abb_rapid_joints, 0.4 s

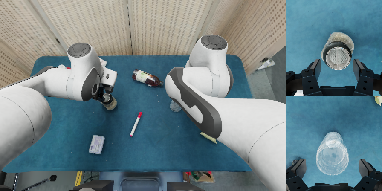R joints -18 -4 23 -135 2 131 49, 492 -204 212, 0 0 -100, -100 0 0, 85. L joints -4 3 -4 -135 1 138 47, 502 181 164, 0 0 -100, -98 18 0, 52. Camera 193 -20 870, 39 1 -92, 2 -100 0
T_ROB_R: MoveAbsJ [-17.8,-3.7,23.1,-134.5,2.0,131.1,48.8], vmax, fine, tool0;
T_ROB_R: g_MoveTo 85.0;
T_ROB_L: MoveAbsJ [-4.0,3.5,-3.5,-134.8,0.5,138.3,47.2], vmax, fine, tool0;
T_ROB_L: g_MoveTo 51.9;

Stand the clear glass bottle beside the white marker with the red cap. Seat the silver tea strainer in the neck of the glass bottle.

T_ROB_R: MoveAbsJ [-17.8,-2.3,23.2,-135.3,1.4,133.2,49.1], vmax, fine, tool0;
T_ROB_L: MoveAbsJ [-3.9,4.3,-3.2,-135.5,0.6,139.7,47.6], vmax, fine, tool0;
T_ROB_L: g_MoveTo 36.0;
